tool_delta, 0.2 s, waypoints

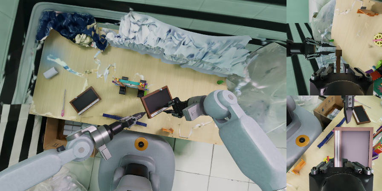R 97 737 -21, -52 85 -8, -38 -14 92, 20. L -10 689 -41, 77 50 39, -51 85 -9, 24. Camera 987, -1 100 6, 100 1 0

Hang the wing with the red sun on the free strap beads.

R500500500500500500480 L500501516499500500502
